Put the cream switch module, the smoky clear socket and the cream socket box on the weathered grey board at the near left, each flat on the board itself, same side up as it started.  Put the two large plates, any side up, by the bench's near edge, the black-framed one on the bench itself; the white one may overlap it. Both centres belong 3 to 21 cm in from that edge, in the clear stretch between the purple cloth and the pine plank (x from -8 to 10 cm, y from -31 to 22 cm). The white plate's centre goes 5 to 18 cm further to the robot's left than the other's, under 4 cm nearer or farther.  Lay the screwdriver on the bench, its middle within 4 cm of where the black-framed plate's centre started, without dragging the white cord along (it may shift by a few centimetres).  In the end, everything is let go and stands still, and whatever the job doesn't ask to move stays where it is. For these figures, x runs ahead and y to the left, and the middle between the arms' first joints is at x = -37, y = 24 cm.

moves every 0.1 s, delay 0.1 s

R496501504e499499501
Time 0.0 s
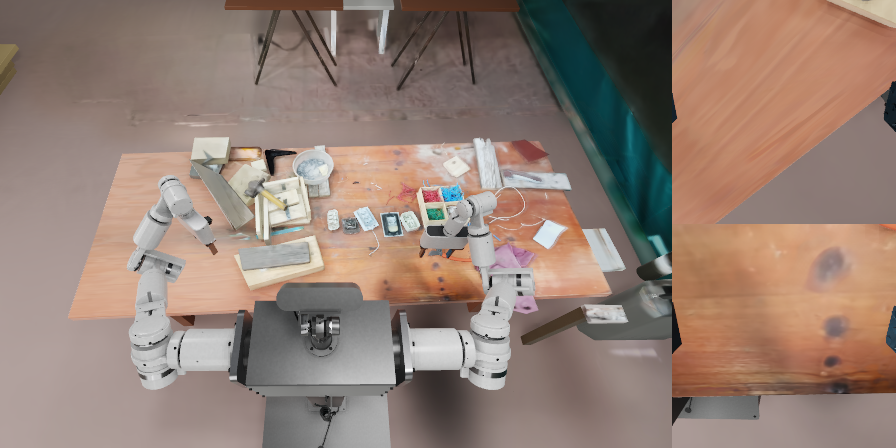C559 R599802398496600500600504500094e630763354 L389778394502600494576494435094e357743361

R485502516502498502500e494496507
R473505530504498504500e489493511
R462507542505497504500e484489516
R457509549507497504500e480485519
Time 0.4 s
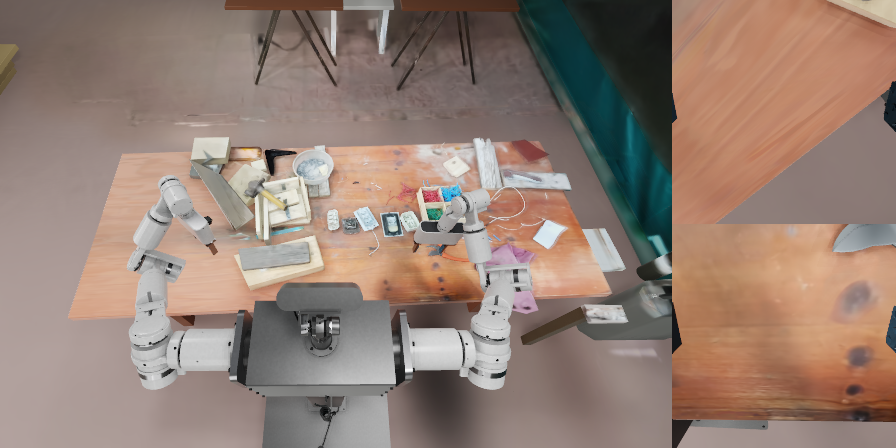C559 R591805406492600503600507501094e627761357 L389778394502600494576494435094e357743361

R455511555509497503500e478483520
R459512556510497500500e477480521
R465512557511498498500e477477521
R472508557512498497500e477475519
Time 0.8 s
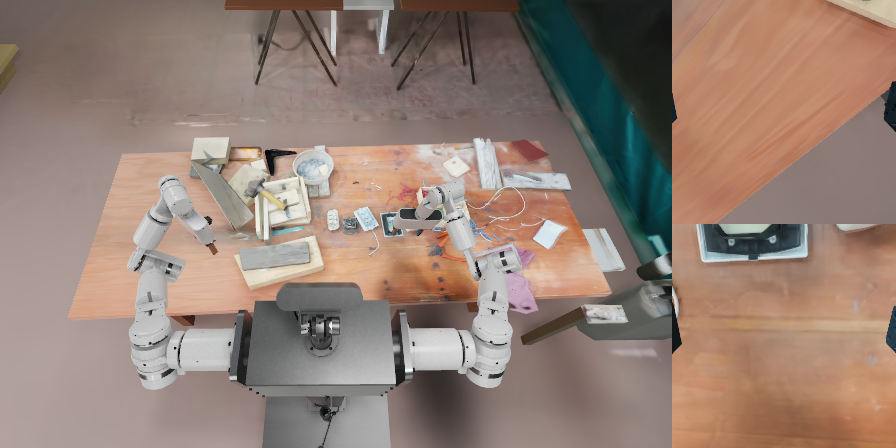C559 R574812429490598515599510505094e619754365 L389778394502600494576494435094e357743361

R481504553512498495500e479476517
R488500545511498495500e482478514
R493497535509498496500e486483510
R496496521505498497500e491489506
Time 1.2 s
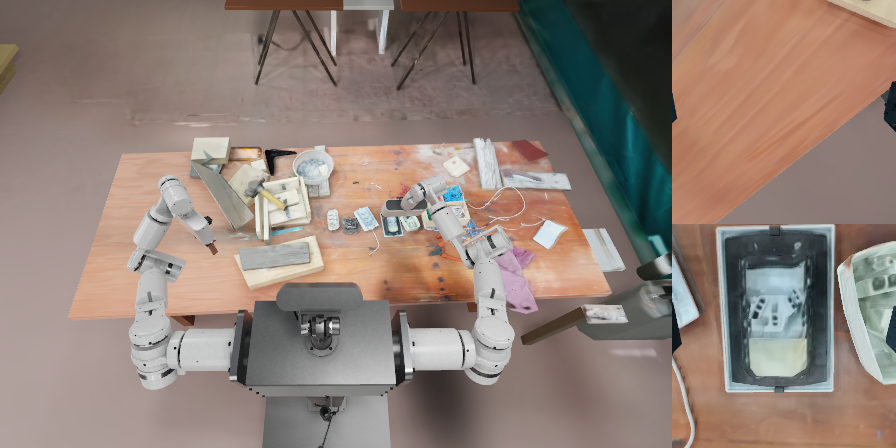C559 R568815450495595530600503507094e611746370 L389778394502600494576494435094e357743361

R497496508e496495503
R497496502
R497497500
R497497501
